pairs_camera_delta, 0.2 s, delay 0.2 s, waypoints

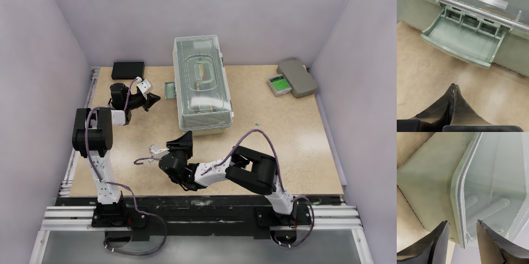R -41 18 963, -6 -77 63, 4 -64 -77, 33. L -183 -156 1092, 79 -41 46, 58 75 -32, 0. Camera 972, 0 -48 -88

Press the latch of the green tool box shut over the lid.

R: position x=-4 y=-26 z=+28 rotation rx=+1.4 ry=+3.0 rz=+0.0 grip=+1 | L: position x=-1 y=-1 z=+1 rotation rx=+0.3 ry=+0.2 rz=+0.2
